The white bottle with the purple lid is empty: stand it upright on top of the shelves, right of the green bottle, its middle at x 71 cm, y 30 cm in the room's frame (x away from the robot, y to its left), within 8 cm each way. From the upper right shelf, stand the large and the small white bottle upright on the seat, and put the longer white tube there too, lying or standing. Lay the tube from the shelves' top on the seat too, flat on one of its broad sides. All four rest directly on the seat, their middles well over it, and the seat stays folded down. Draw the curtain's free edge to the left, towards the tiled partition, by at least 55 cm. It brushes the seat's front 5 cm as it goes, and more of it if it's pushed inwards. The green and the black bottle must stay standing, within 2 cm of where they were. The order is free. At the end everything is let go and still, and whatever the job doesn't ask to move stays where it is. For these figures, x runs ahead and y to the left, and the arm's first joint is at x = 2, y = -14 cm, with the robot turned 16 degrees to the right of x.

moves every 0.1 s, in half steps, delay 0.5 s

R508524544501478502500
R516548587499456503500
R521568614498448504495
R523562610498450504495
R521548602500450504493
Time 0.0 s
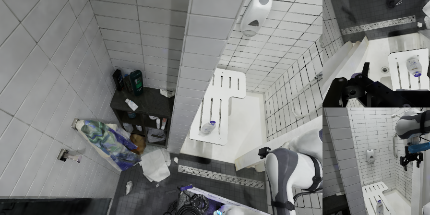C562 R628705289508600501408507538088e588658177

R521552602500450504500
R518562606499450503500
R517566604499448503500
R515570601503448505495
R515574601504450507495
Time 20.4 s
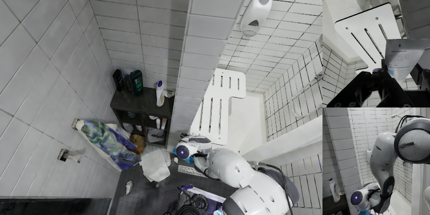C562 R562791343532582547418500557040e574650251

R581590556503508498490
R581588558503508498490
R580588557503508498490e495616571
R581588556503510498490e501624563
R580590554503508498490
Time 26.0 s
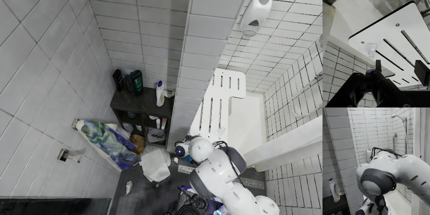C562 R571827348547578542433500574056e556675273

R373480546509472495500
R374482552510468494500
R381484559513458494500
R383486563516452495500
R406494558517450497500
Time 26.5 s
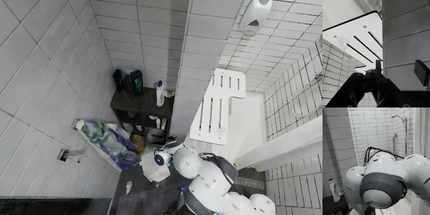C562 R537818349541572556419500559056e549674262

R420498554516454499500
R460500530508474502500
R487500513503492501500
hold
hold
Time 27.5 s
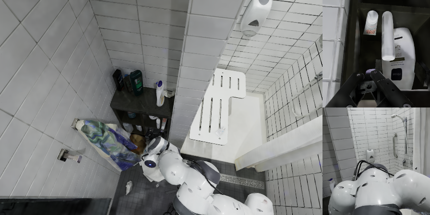C562 R497813366508559580400501509057e539687259

R508520528500492500500
R517540555500484500500
R519560580499486503500
R509562584499490503500
R490548567499494503500e519562561
R491542550e523550552
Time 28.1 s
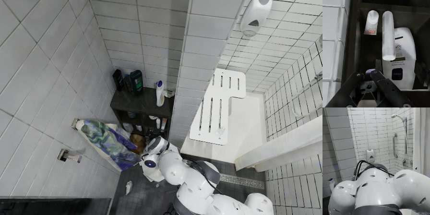C562 R498813367508559580400501509056e539688261

R495524538
R497518530
R495512510500500500460
R496506505500500500460
R498500501500500500460
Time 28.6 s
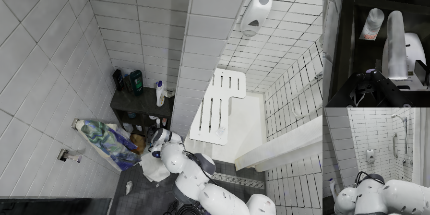C562 R501826384501559581400500501057e540703271

R498500501500500500460
R500500500500500500467
R500500500500500500468
R500500500500500500469
R499486494500500500469
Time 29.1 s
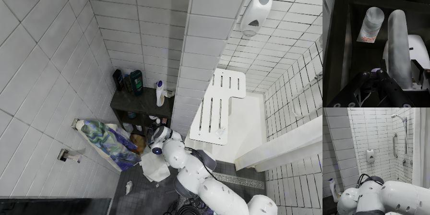C562 R501830389501559580400500501038e542708276

R497472488
R491466459
R483472435
R481482423
R482484429e496456470
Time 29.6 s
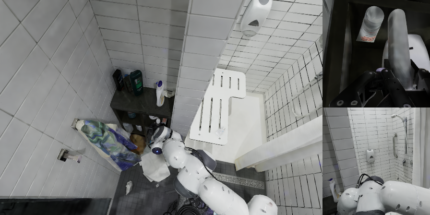C562 R500829389501559581400500501031e542707275

R497490464e505472492
R506494494
R506500510
hold
R494498499
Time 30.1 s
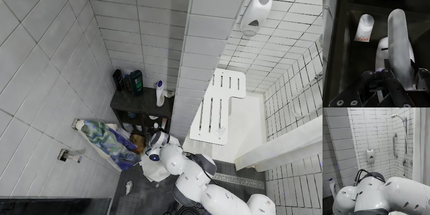C562 R496824375500559580400500500031e540699269

hold
R502498503
hold
hold
hold
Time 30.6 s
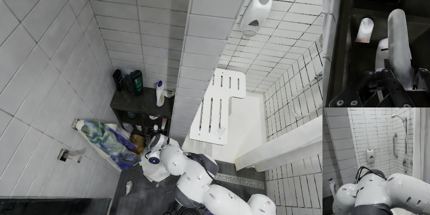C562 R496823373501559580400500501031e540695268

R526496481500516500490
R554492462498532501490
R584484439496546498490
R595476432496552498490
R614476437494554499490
R619480438494550501490
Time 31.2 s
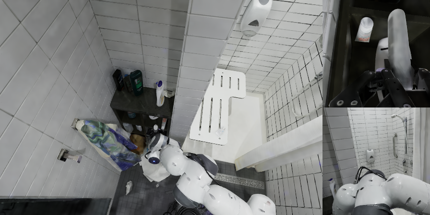C562 R497823373502559581400500502031e540694268

R626480446490542504490
R629480453490536504490
R632480466490526506490
R631484473488520507490
R633488486487512510490
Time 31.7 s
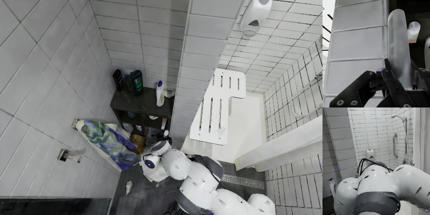C562 R520819359534561571410499544031e543683264

R631490499489508509490
R629500515492506510490
R627508523491504508490
R618520540493504507490
R615530549494504506490
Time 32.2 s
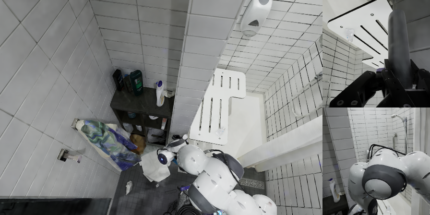C562 R554815350548569554425500566031e555671265

R604542565496502505490e537546571
R596546572496500505490e543554574
R593548582
R590550581499500503490
R584556582
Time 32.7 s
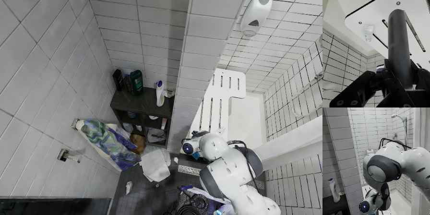C562 R587816356546576546429500571031e567668274

R584558582502502499490e558578560
R586560583502500496490e568582557
R585564581506500494490
R580570580511500491490
R571576581513498487490
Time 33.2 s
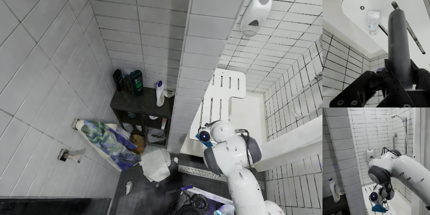C562 R613828375545578543431500572031e577684292

R571576581516498483490e556618522
R575578580518498484490e568626512
R562570565516500488490
R543564551511498491490
R516546530506498494490
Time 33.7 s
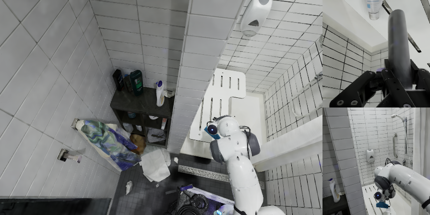C562 R636844395550573547431500573031e591707304

R509536518
R506526506
R506518506
R501510502e521508496
Re519500500
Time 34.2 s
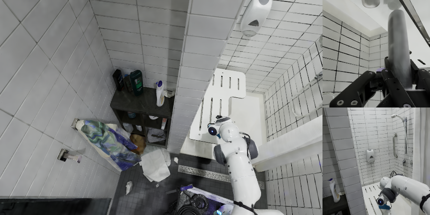C562 R651862410557560555431500572031e603735306

R503498501501502497525
R504498502499500498525
R497500502500500500525
R500502500500502500517
R502500499500502500508
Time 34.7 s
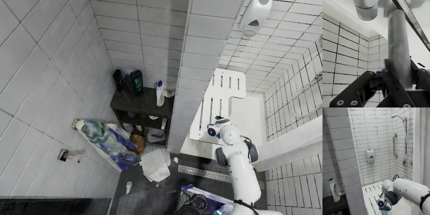C562 R652868411558560556430500572031e607743304

hold
hold
hold
hold
R481480481498502504500
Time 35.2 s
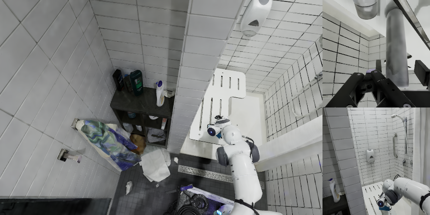C562 R652868411558559556431500572056e608742304

R462460462496506505500
R433434433493504507505
R418426417493500507505
R416436399493492507512e454356493
R421440398493488507508e479368485
R421446398493486507515
R420446401493484507508
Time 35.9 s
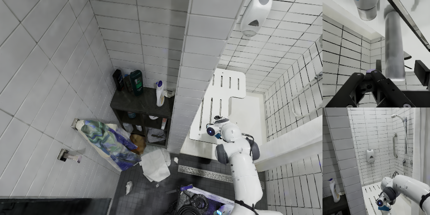C562 R647863407557562553432500574056e604732305

R410448407494484506513e533396470
R411448409493488507506
R408450416491490508508
R395450421491488508500e502428461
R389452427491490508500e507438463
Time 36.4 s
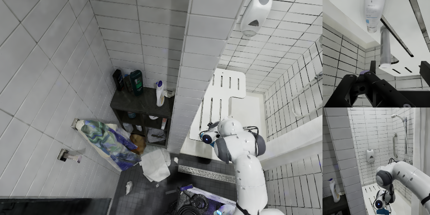C562 R624848383548570553425501567074e595700303

R399454431488494507500
R395458440487494506500
R378458446489492505500
R373464458497490502500e471476476
R376468471502486499500e475486482
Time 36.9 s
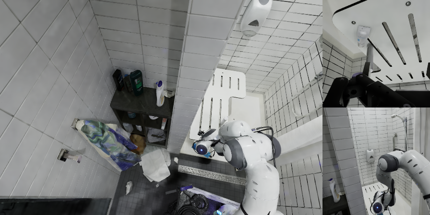C562 R597835362536577553418499557087e596679294

R378476493510482494500
R371482504514480492500
R367492524524476490500
R370500533528474488500
R376504546531472490500
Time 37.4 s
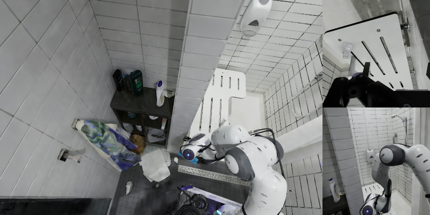C562 R566824349527582550413499549087e590669287

R373502553531470493500e448562518
R376502562530466496500e459566521
R381506566528466499500
R387510577526464500500
R387508579526462500500
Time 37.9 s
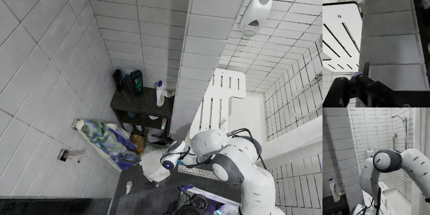C562 R532820354521569570404501528087e576675286

R406512572520466502500
R425512565514470503500e500564523
R462506538506484501500e509536518
R490504511
R498502492
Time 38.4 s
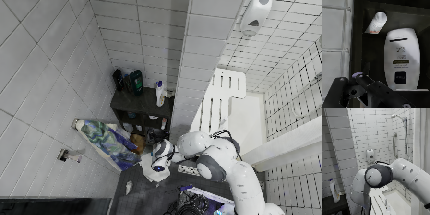C562 R500820370498547588400500497087e565691290

R495498491
hold
R503502498
hold
hold
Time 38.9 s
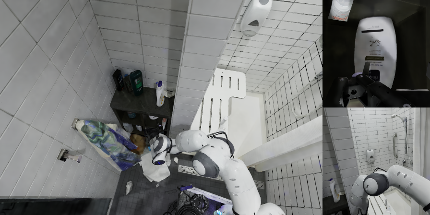C562 R488822381483540590402501481087e564702293

hold
hold
hold
hold
hold
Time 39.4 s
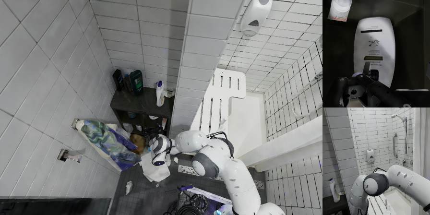C562 R488822380483540590402501481087e563703293

R499508533519498505500
R499518564540498508500
R500538587536498508500
R498544588519500505500
R494518586506500501500
R498516569
R498520539
R500516531
R501506525
R503504524e493520493
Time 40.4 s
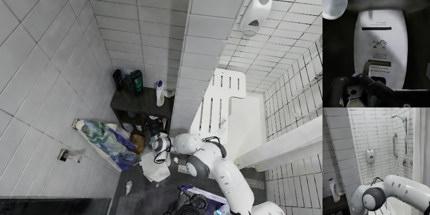C562 R489827397481518597402500481087e560720294

R504504521e490516492
R503502520
R502504511
R506506506
R503504501
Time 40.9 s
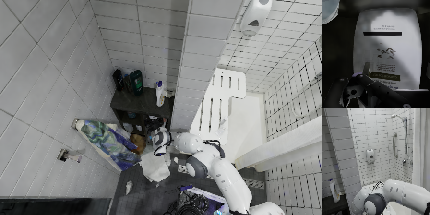C562 R489829407481518596402500481087e561730294

hold
hold
hold
hold
hold
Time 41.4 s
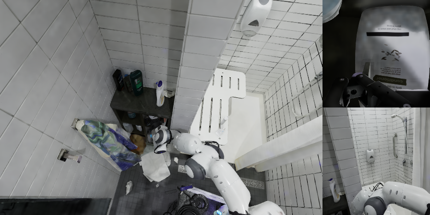C562 R489830410481518596402500480087e561732293

R500500500500500500465
R500500500500500500465
R500500500500500500468
R503500501500500500479
R503500501500500500489
hold
R505500492500500500493
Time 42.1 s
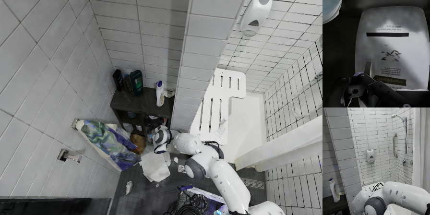C562 R489830410481518596402500481079e561732293

R513500487500500500493
R520498483500500500486
R524498485500498500492
R516498488500498500525
R511498491501500502532e493484497
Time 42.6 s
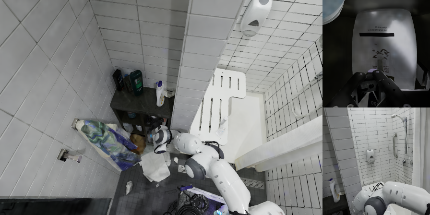C562 R490830410481518596402500481051e561732293

R503484482497506499531
R503470470492514498521
R503464470482526497512
R505468481476536499500
R503480486471542499500
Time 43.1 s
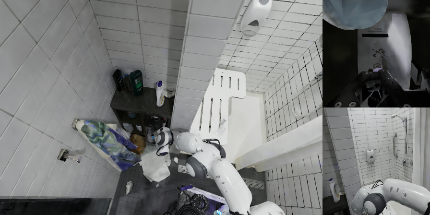C562 R494830407480518596402500480044e561726294

R502482487471540499500
R500488493483524499500
R502496499496506500500
R507506500
R504504500
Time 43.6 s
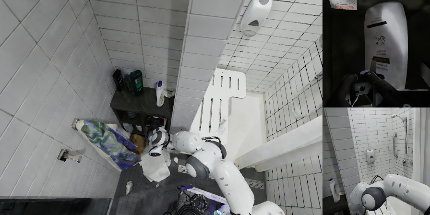C562 R494823401500531595400499501070e559717293

hold
hold
hold
hold
hold
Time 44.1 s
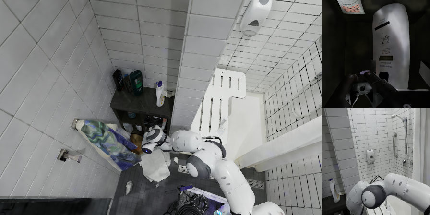C562 R494822400513540591401500515070e559716293

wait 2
R504502526497504499500
R510504550496506500500
R509508560
R507512550
R501508532
R499504524
R501504513499500498460
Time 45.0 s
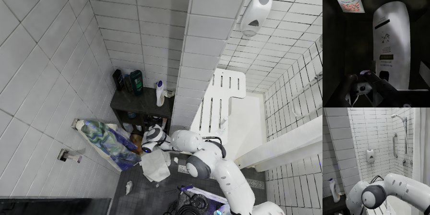C562 R495821403515541590401500516070e559717293

R501504506499500498460
R499502503500500500460
R500502500500500500460
R500502500500500500460
R501502502500500500464
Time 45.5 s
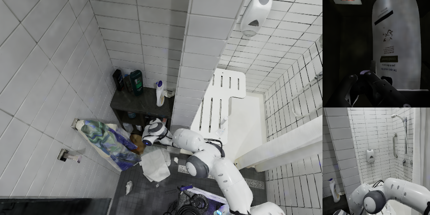C562 R496823412515542590401500517069e561726294

R501500502500500500474
R500500500500500500482
R500500500500500500485
R500500500500500500486
R497500483500500500486
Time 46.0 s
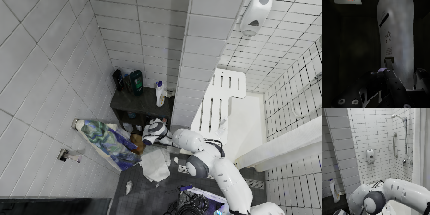C562 R496823413515542589401500517022e561727294

R493500466
R490500438
R488498423
R489498413
R490498412
R491498414
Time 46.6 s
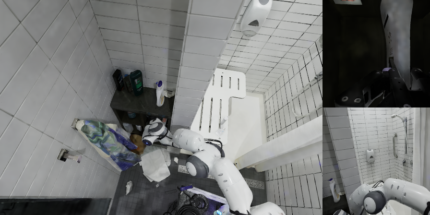C562 R496823411515542590401500517015e561726294

R492498415
R492498415
R491498414
R491496421
R493494427
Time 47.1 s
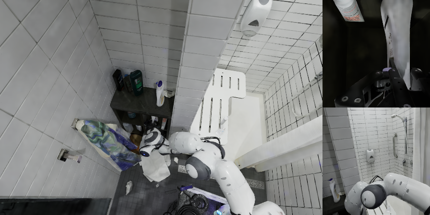C562 R492823392515542590401500516014e558714291

R500492462
R506492491
R506492510
R503494505
R497494499
